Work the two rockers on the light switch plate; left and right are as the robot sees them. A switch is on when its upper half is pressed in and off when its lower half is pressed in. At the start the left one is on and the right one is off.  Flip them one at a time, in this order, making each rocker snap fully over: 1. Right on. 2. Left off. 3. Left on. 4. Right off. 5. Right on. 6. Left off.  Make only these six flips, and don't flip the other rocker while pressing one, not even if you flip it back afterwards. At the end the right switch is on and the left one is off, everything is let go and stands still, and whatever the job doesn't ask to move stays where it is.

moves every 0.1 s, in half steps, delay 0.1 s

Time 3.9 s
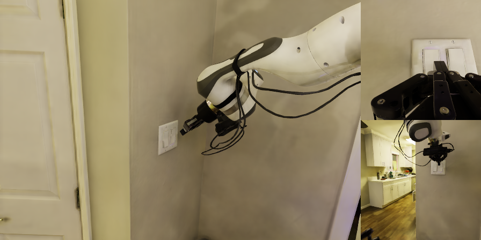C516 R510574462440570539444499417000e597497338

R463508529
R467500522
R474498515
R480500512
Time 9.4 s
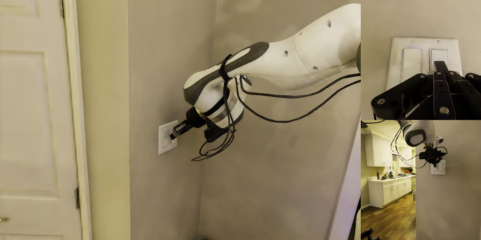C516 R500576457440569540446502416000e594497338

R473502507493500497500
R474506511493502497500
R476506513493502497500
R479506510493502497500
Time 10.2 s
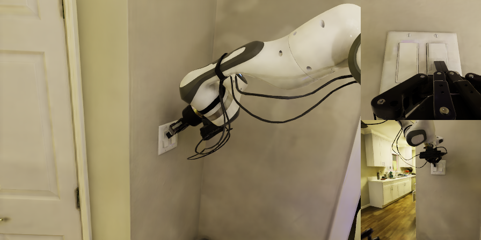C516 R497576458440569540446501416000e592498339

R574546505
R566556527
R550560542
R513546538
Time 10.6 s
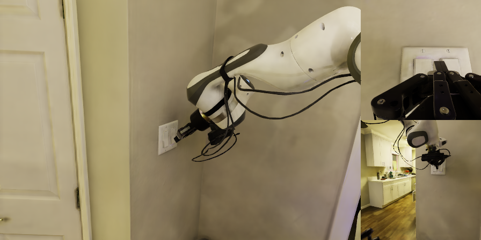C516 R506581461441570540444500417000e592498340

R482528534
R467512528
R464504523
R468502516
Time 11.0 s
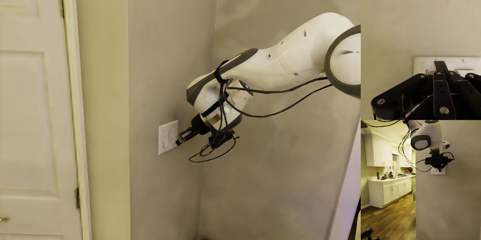C516 R506586466441570540444501417000e587499343

R474500511
R479500506
R480500504
R478498504
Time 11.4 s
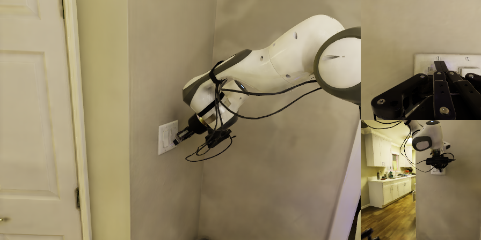C516 R504586468442571540444502417000e585500344

R478498504
R478498504
R478498504
R478498504
R478498504
R478498504
R478498504
R478498504
R478498504
R478498504
R478498504
R478498504
R504498487
R530496472
R537476467
R544454462
R528438466
R513432471494498501500
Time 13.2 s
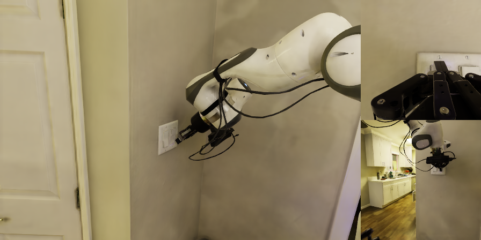C516 R507583468442570541445502417000e588499343

R492454481492498501500
R482478491492498501500
R476494500492498499500
R472502505494500499500
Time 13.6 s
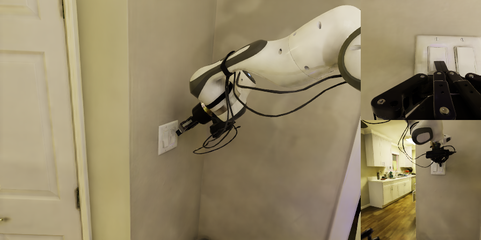C516 R506575467440569540446502416000e591498341

R471506509493502497500
R474508511494502499500
R477506510494502499500
R500500500500500500500
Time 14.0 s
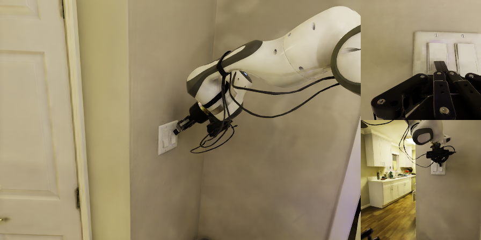C516 R504575468440569540446502416000e590499342

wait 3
R516502487
R534502474
R527526448498500500500
R516546420496500501500
R490560410494500501500
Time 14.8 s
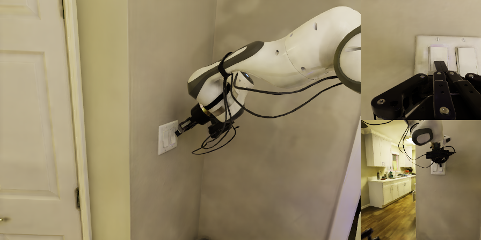C516 R506577466441570541445502416000e590499341

R465564411494498501500
R459544442
R461522477
R472508501
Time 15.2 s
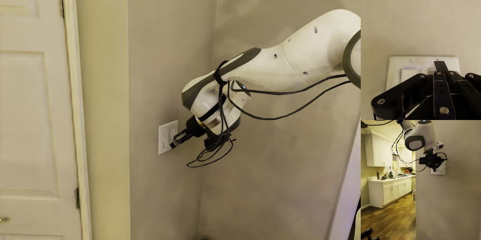C516 R501586456440570538446500416000e590498340

R478502514
R479498516
R478500514
R479500510
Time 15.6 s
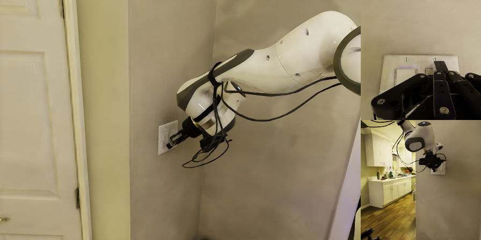C516 R498586457441570539446500416000e588499341

R481500508
R500500500
hold
hold
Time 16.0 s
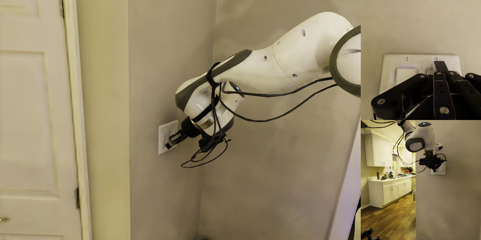C516 R497586458441570539445500416000e587499341

hold
R527496483500500500540
R554492464498500498540
R583470444498498498540
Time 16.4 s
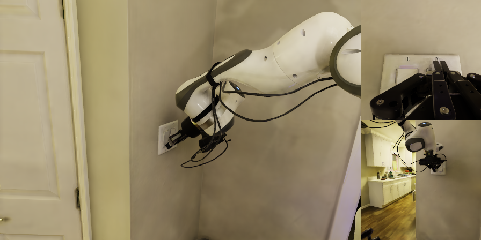C516 R498586458441570539445500416008e588499341

R604448424498498500540
R605430418498500502540
R596422411497500505540
R572436418497500505540
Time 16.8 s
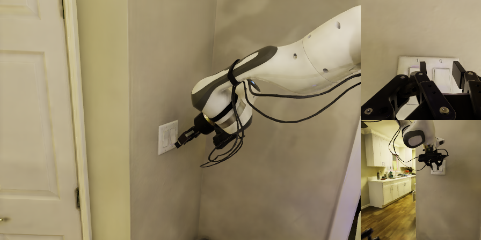C516 R510580454442571540445503416044e600497335

R552454430494498503539
R533478445494498501530
R519496460494500499522
R511504470495500497513
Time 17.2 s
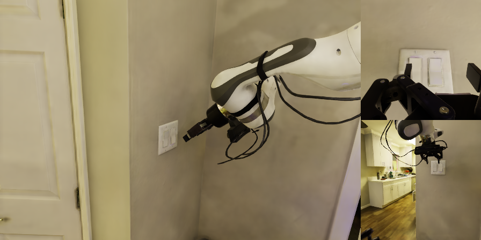C516 R517572448440569540446501416080e611497327

R508508476495500497500
R508506478495502497500
R509504480495502497500
R509502482
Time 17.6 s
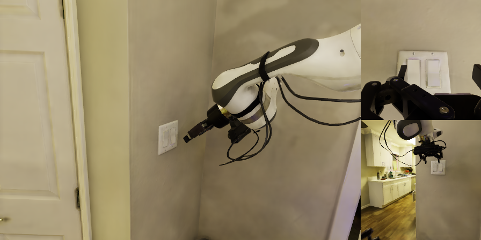C516 R517573446440570539446501416088e612497326

R506498487
R504498491
R503498495
hold
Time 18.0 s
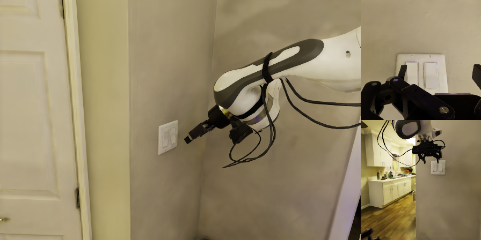C516 R518573444441571539446500416088e613497325

hold
hold
R496502503
R498502502
R498502502
R498502502
R498502502
R499502504
R499502504
R499502504
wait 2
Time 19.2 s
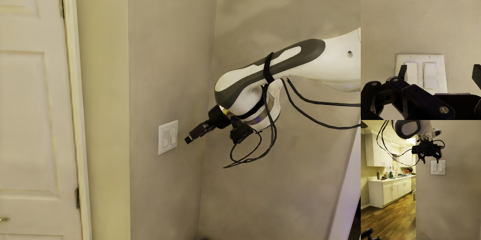C516 R518573444441571538446500416088e614497324

R498498502
R498498502
R498496502
R498496502
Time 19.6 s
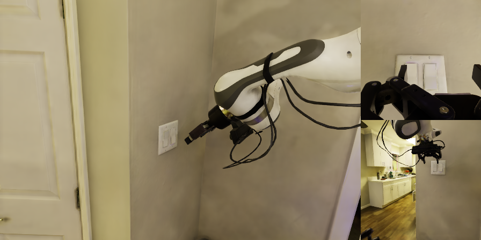C516 R518573444441571538446500416088e613497324

R498496502
R498498502
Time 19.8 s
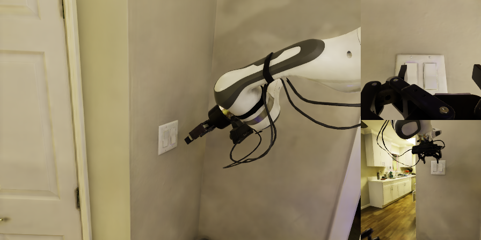C516 R518573444441571538446500416088e613497324

done
